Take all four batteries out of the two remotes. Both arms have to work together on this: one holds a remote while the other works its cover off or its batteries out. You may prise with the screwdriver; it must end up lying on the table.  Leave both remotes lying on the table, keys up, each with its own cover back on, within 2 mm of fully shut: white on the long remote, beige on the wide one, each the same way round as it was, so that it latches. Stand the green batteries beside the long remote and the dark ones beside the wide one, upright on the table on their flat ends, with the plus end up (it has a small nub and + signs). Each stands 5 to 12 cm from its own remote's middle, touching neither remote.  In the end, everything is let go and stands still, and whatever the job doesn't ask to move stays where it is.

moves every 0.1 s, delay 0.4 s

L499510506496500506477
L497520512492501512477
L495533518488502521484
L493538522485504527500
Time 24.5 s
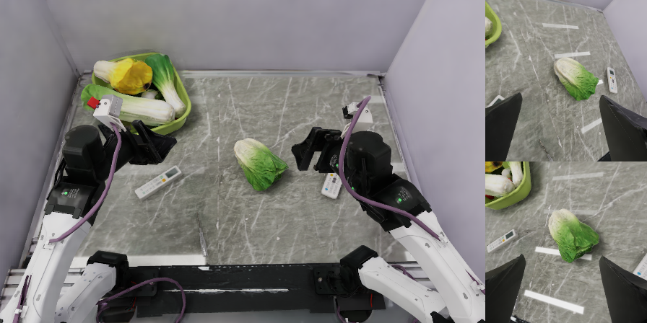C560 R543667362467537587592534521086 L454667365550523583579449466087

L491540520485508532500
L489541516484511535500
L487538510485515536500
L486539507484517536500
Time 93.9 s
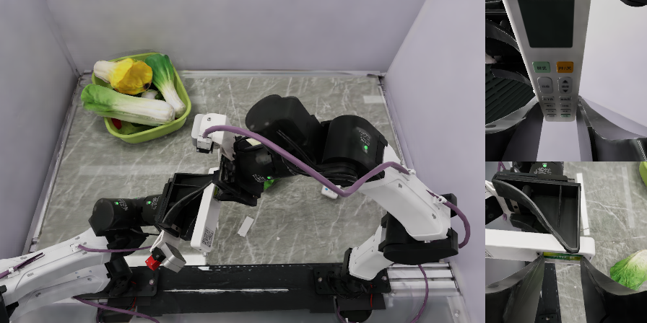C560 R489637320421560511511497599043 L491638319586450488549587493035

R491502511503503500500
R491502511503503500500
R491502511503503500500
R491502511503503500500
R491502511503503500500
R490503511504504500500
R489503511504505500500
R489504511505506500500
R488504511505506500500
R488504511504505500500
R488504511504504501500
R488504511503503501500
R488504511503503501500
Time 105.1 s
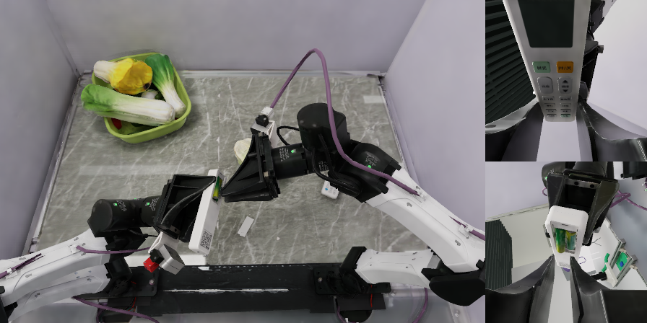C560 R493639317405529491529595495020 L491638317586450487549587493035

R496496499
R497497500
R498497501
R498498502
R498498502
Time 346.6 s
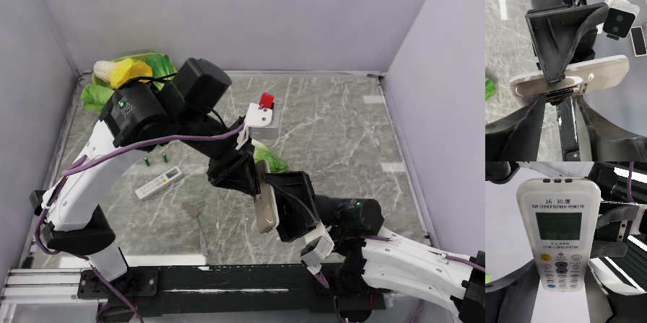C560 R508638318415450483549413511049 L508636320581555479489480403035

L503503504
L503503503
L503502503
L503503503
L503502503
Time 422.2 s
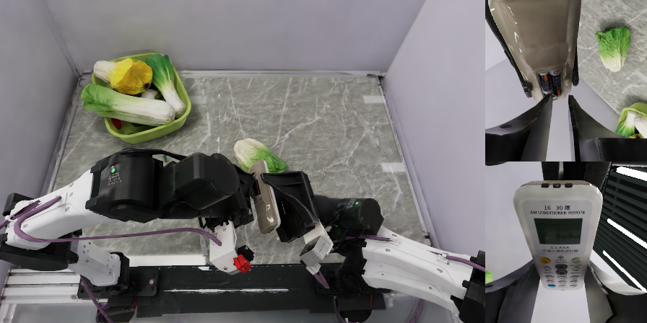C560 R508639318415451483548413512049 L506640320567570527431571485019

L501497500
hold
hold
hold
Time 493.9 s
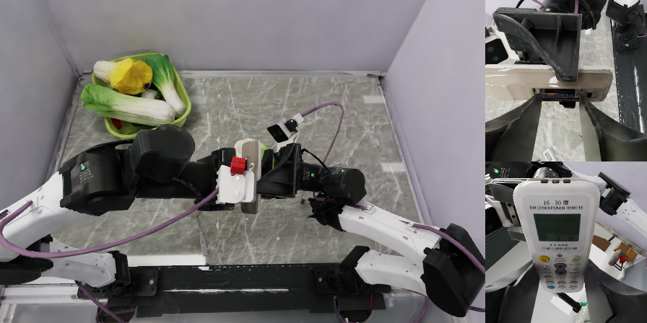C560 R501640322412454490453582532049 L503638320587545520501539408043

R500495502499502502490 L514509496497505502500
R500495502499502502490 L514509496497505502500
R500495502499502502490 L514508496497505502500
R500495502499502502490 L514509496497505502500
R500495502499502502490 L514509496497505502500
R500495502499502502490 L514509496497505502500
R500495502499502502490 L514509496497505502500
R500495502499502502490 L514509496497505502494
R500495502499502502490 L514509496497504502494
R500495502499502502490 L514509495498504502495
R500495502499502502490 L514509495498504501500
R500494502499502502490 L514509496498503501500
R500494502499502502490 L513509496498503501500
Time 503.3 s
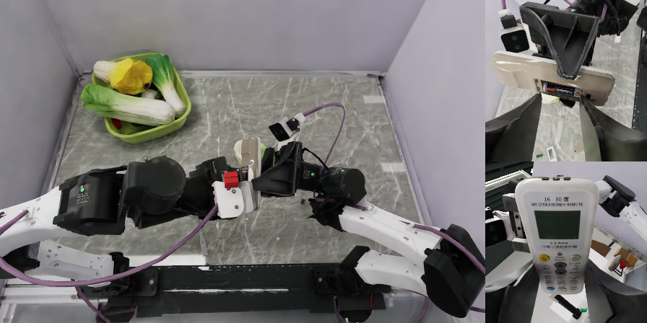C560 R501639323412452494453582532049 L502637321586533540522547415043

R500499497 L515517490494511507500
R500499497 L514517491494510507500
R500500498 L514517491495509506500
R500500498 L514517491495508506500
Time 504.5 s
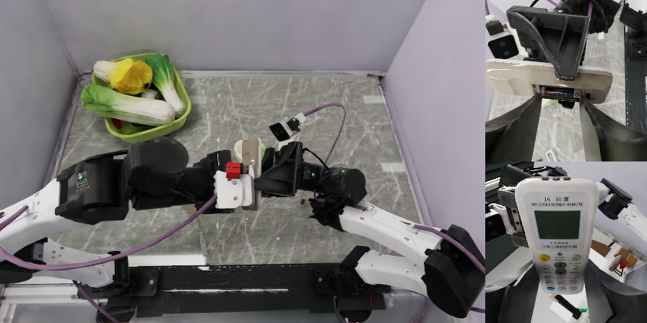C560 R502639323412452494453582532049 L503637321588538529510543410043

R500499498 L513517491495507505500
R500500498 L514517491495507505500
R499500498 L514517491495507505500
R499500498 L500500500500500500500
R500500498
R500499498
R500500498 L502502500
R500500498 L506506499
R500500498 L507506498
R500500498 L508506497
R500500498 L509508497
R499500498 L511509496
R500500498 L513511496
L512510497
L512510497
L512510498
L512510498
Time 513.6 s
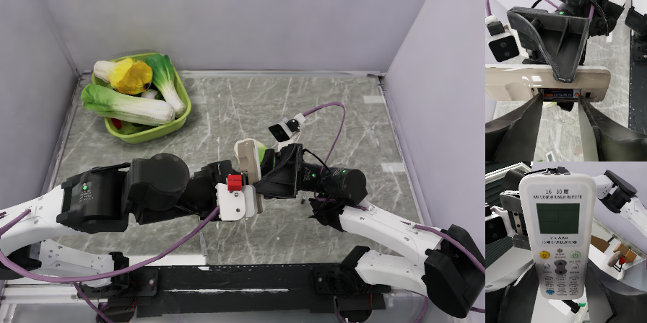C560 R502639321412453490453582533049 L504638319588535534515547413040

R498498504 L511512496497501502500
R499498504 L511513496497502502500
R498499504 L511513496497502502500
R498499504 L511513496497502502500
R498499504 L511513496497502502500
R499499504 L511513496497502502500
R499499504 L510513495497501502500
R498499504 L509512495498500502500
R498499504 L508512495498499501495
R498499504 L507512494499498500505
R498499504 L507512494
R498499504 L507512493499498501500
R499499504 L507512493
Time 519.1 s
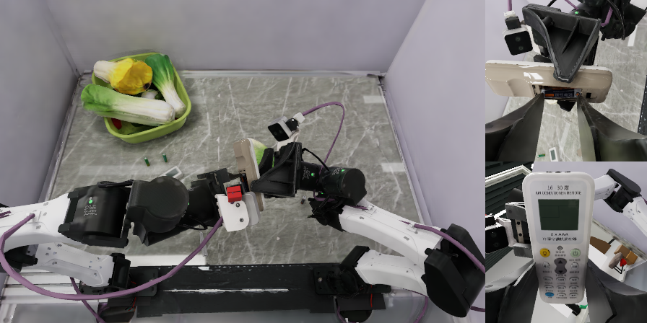C560 R501638322412453491452582532049 L503637319583527549530552420038

L502510488497504502500
L502510488496505502500
L502510488496505502500
L502510488496505502500
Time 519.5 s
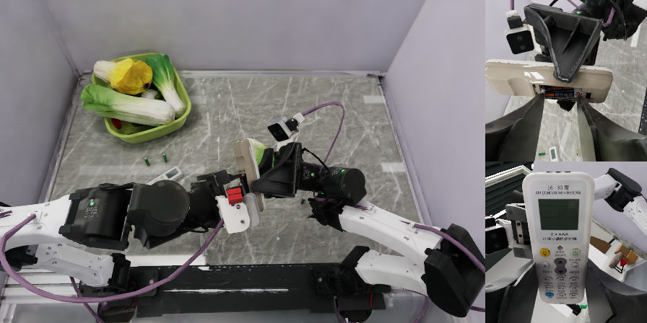C560 R501638322412453491452582532049 L503637319582526551532553421038

L502510488496505503500
L502510488496505503500
L502510488496506503500
L502510489496506503500
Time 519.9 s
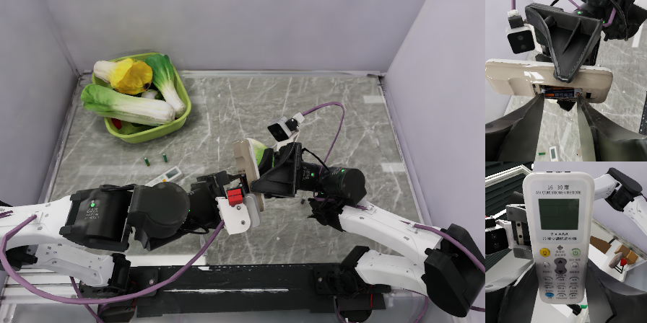C560 R501638322412453491452582532049 L503637319582525551533553422038

L502510489496506503500
L502510489496506503500
L502510489496506503500
L502510489496506503500
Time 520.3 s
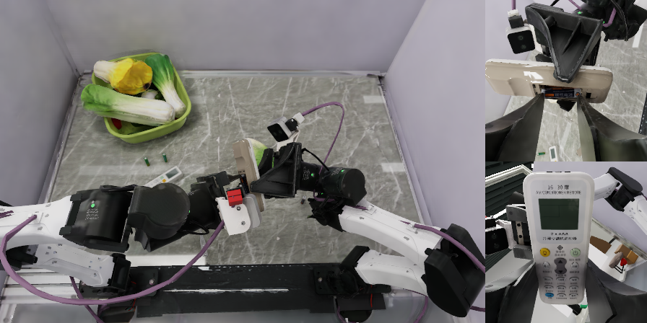C560 R501638321412453491452582532049 L503637319582525552533553422038

L502510489496506503500
L502510489496506503500
L502510489496505502506
L501510488497504502500
L501510488497503502500
L501510488498502502500
L501510489498502502500
L501510489499502502500
L501510489498503502500
L502510490498503502500
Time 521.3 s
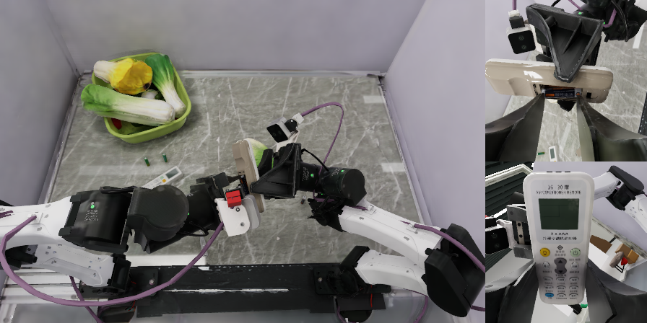C560 R501638321412453490452582532049 L502637318582524552534553422037

L502510490498504502500
L502510490497505503500
L502510490497505503500
L502510490497505503500
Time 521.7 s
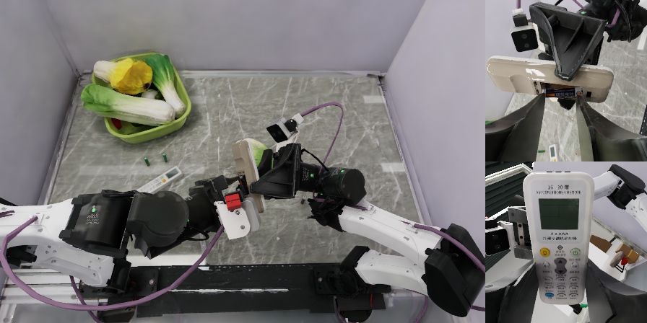C560 R501638321412453490452582532049 L502637318580522555537553424036

L502510490497506503500
L503510490498506504500
L503510489498506504500
L503510489498506504500
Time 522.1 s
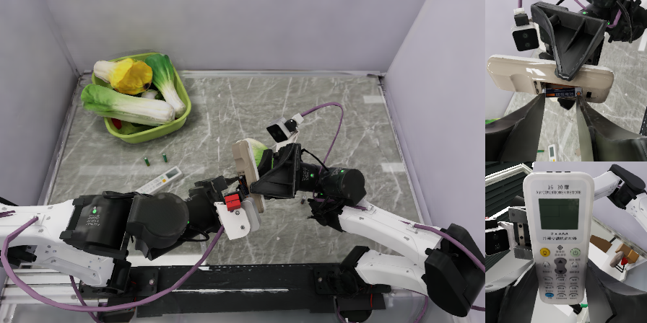C560 R501638321412453490452582532049 L502637318580522556539553424036

L503510489498506504500
L503510489498506504500
L503510489498506504500
L503510489498506504500
L503510489498506504500
L500504499498506504514
L498497508498506504508
L494495506495511505505
R499500497 L490494500493516507500
R499502493500497499490 L485493493493520510500
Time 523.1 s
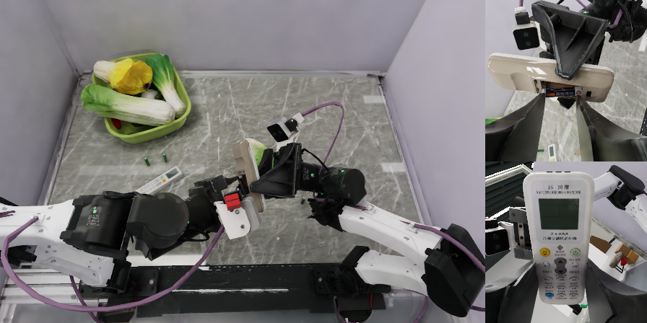C560 R501638321412452491452582532049 L502637318580522556539553425038

R499503492501496498490 L483495489493524514500
R499503492501496498490 L482495489505522518476
R499503493501496498490 L484495490516520521475
R499503493501497498490 L486497491527517523481
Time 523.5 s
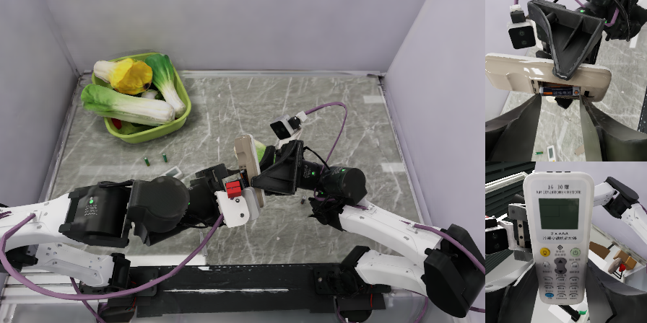C560 R502638324413451495452581533049 L502637320582527550532550419044

R499503493501496498490 L487496496533514524500
R499504492501496498490 L484487507539510521500
R500504492502496498490 L480478515542507518500
R500503492502496498490 L479474519544505516500
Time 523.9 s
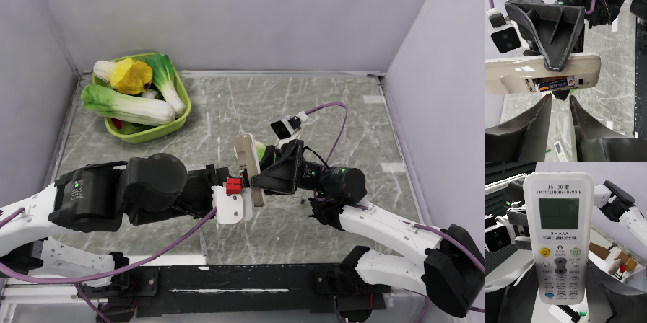C560 R502637324413451496452581533049 L501638318585541534508553416021

R500503494502497498490 L480473521544505516500
R500503495501497498490 L481473522545504516500
R500502496 L482472522545504516500
R500501498 L482472522545504516500
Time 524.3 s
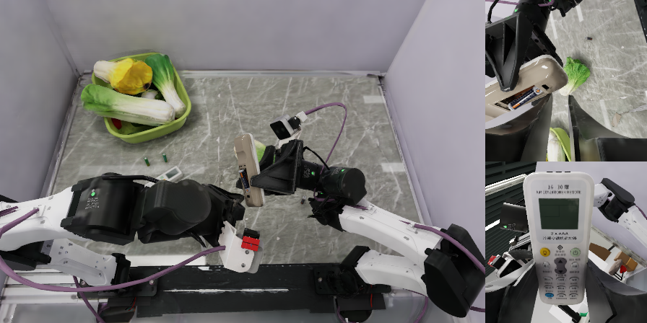C560 R501638324413451495452582532049 L502642312579553531477572434019

L482474521545504517500
L482477521543503517500
L482479520541503517500
L483477520538502515500
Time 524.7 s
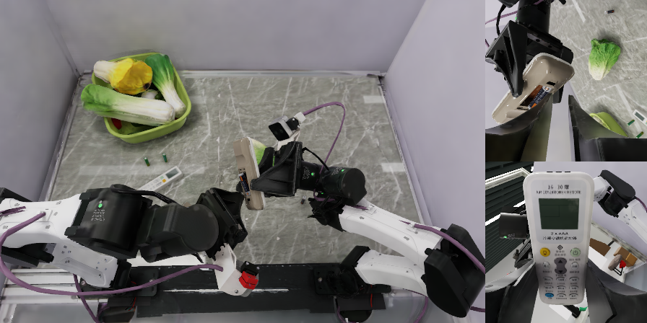C560 R501638322412452492453582532049 L502641312574555540457583466019

L483476520535501512500
L490476522528500508500
L497477524522498503500
L496474523515497498500
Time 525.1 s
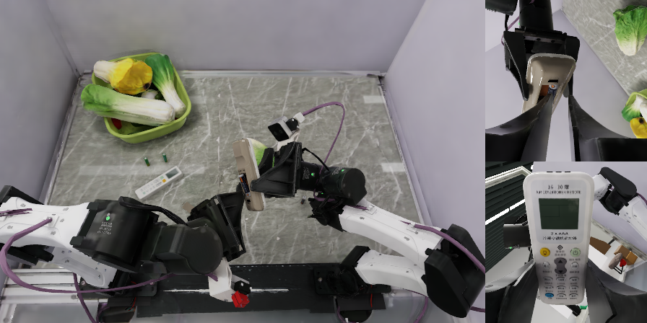C560 R501638322412453492453582532049 L502641313569553550440580499019

L493474521512495496500
L490474518509495495500
L489476516508495495500
L488477515507495495500
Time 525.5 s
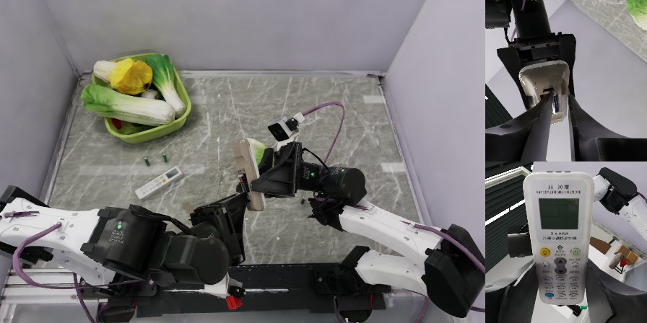C560 R501638322412453492453582532049 L503643314566551555430569519019

L488478515507494495500
L487479514506494495500
L488482511505495496500
L491486508503497497500
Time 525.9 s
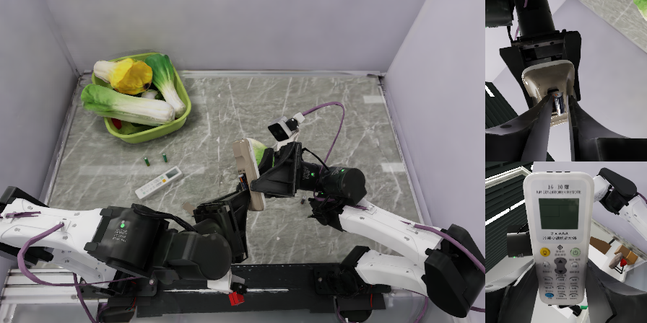C560 R501638322412453492453582532049 L504642315566549557431569522019

L495492504
L499496501
L501498499
L501498498
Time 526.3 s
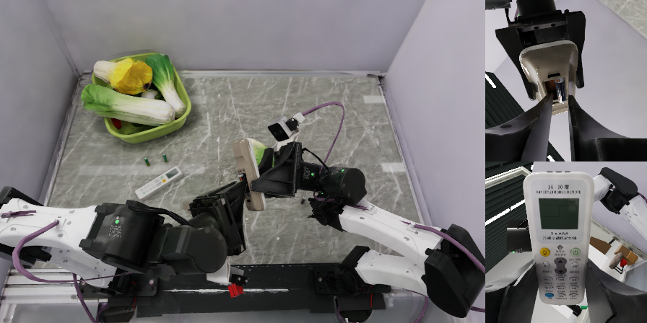C560 R501638322412453492453582532049 L502638318565544561432569523019

L501499498
L501500498
L502502498
L502503499
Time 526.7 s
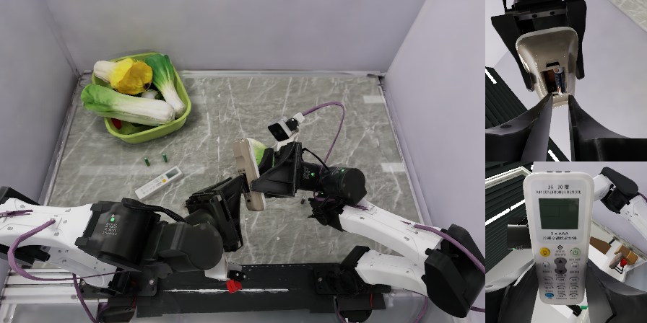C560 R501638322412453492453582532049 L501636319565543563432570523019

L502503499
L502503499
L502503499
L501504499
L501506500
L501507501
L501508501
L501509502
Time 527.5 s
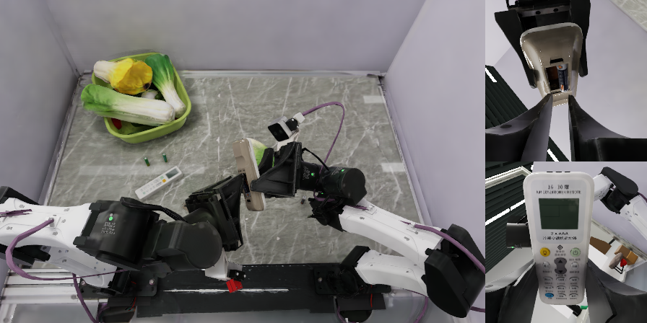C560 R501638322412453492453582532049 L501636319565542563433570523019

L502509502
L502507503
L502505503
L502506503
L503507503
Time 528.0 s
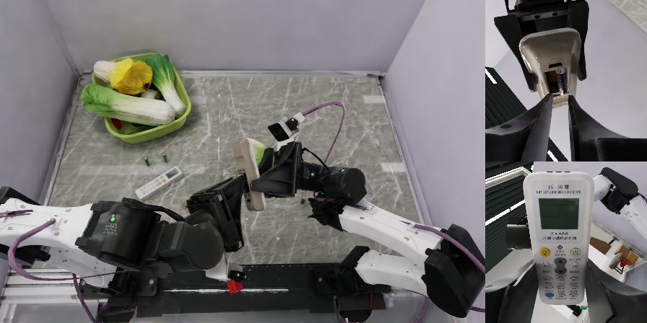C560 R501638322412453492453582532049 L501637319565543563432570523019

L502507502
L502506502
L501505501
L501505501
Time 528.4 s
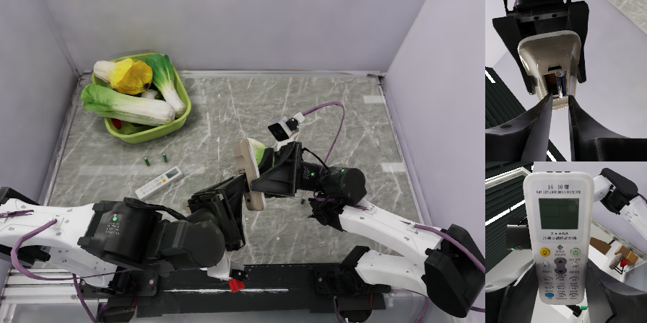C560 R501638322412453492453582532049 L502637319565543563433570522019

L501505501
L501505501
L500504501
L499502501
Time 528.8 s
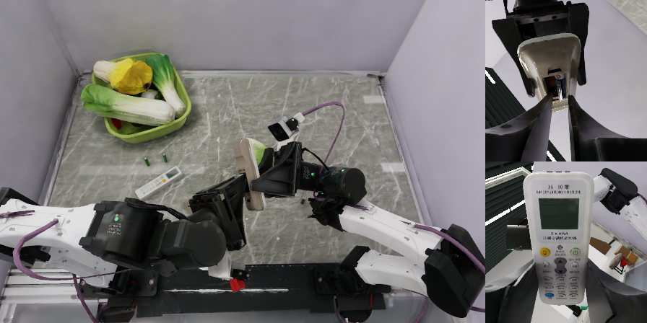C560 R501638322412453492453582532049 L502637319565543562433571522019

hold
L498498501
L498498501
hold
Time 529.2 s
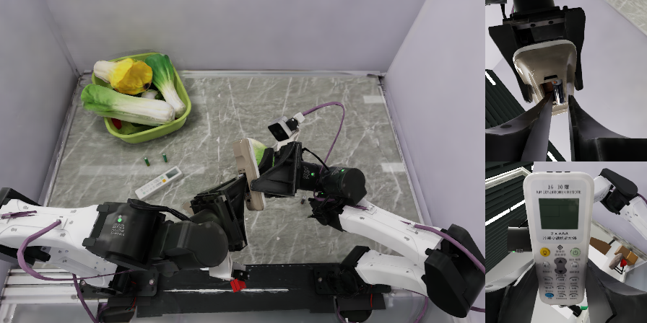C560 R501638322412453492453582532049 L503639320565543562432570523019

hold
hold
hold
L501501500
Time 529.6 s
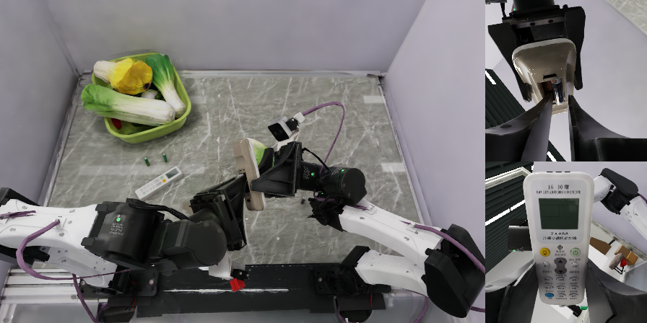C560 R501638322412453492453582532049 L502638320565543562432570523019

L502501501
L503501502
L503501503
L504502502
L504503501
L505503500
L505502500
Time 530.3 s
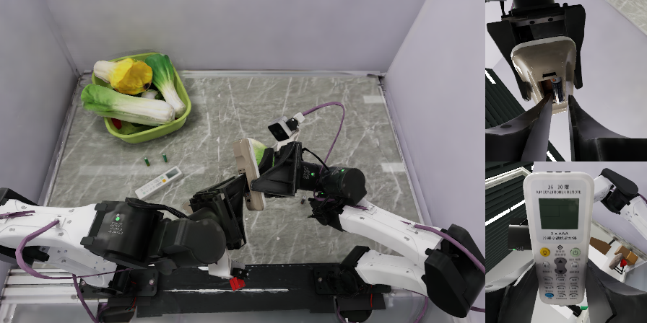C560 R501638322412453492453582532049 L502638320565543562432570522019

L505502500
L505502501
L505502501
L504503500
